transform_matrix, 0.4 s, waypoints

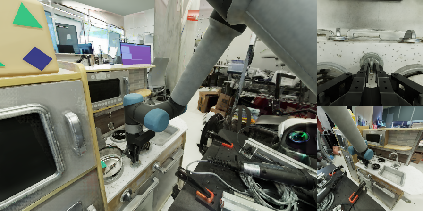R 601 99 37, 0 0 -100, -8 100 0, 12. Camera 229 398 484, 59 -72 -36, -76 -65 4
matrix: -0.997 -0.077 -0.003 0.601 -0.077 0.997 0.000 0.099 0.003 0.000 -1.000 0.037; gripper: 0.012

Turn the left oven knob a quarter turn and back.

matrix: -0.997 -0.079 -0.006 0.556 -0.079 0.997 0.000 0.101 0.006 0.000 -1.000 0.089; gripper: 0.046
